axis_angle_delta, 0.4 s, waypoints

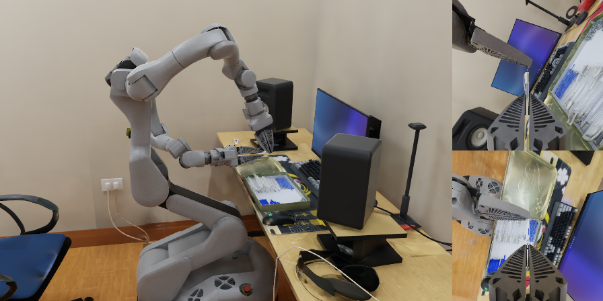R 533 -33 177, 33 -6 -94, 90 30 30, 4. L 511 45 134, 99 15 -3, 4 -44 -90, 8. Camera 90 -1757 823, 14 93 -34, 99 -14 0

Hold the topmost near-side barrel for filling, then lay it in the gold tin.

right position: -0.2 0.5 0.1; rotation: -0.90 -0.33 -0.28 8.9; gripper: 0.1
left position: 0.0 0.0 0.0; gripper: 0.0
